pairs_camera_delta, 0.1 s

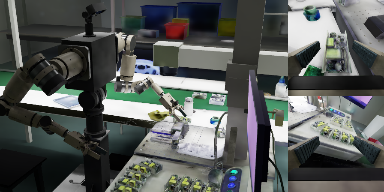R -180 264 1481, 87 47 -18, -22 5 -97, 76. L 237 137 2037, 65 74 -17, -54 29 -79, 74. Camera 833, 0 -94 -34

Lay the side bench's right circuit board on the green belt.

L: position x=+0 y=+2 z=+1 rotation rx=+0.0 ry=-0.1 rz=+0.0 grip=+1
